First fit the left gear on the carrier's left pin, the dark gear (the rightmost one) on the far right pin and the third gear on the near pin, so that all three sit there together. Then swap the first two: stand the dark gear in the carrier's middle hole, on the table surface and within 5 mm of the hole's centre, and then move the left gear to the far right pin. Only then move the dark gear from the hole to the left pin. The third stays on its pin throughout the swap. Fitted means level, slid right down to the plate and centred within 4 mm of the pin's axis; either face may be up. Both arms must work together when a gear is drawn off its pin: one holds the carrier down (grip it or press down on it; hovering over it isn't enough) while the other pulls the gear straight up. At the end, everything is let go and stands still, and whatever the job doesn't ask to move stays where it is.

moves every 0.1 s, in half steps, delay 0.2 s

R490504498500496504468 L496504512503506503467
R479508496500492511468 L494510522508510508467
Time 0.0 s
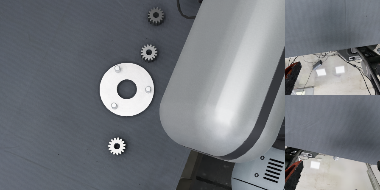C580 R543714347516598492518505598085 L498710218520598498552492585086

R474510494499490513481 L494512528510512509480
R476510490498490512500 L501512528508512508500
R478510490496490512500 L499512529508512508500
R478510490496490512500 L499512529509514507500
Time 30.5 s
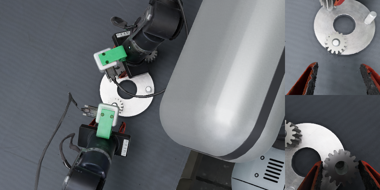C580 R486730309456588483462499592042 L483723276513581557598500478051

R503502503
R502502504
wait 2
R500510500
R497518499
R496520500
R496520502
R497514499
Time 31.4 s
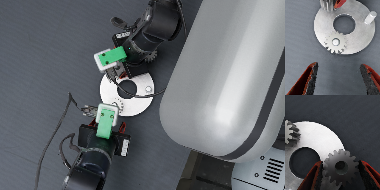C580 R486733309457589483462499593042 L483723276513581557598500478051

R497510499
R497504499499500503514
R496502500499500503511
R498500501501500502507
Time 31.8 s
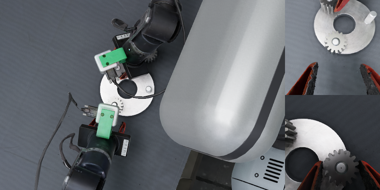C580 R485735309457588483462499593044 L483723276513581557598500478051

hold
hold
hold
R502490499
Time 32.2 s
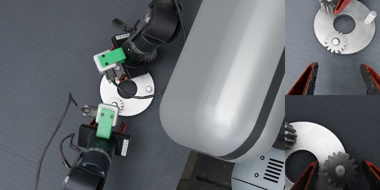C580 R485735309456588483462499593052 L483723276513581557598500478051

R500478500
R498468501
R496460500
R499460503499498503508
R502464506499494503508
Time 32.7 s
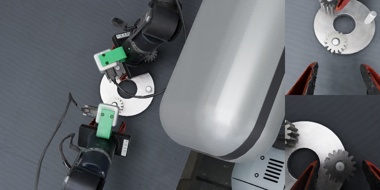C580 R485730309456588483462499592053 L483723276513581557598500478051

R512476512499494503500
R518484518499492503500
R518492518498494501500
R521496519500496500500
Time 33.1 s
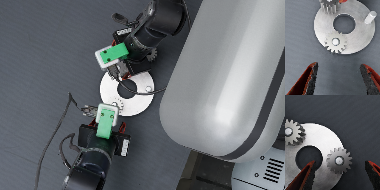C580 R488726310456587480457499590059 L483723276513581557598500478051

R526498520501494502500
R529498518499492503500
R531502522498492501500
R529504523498494501500
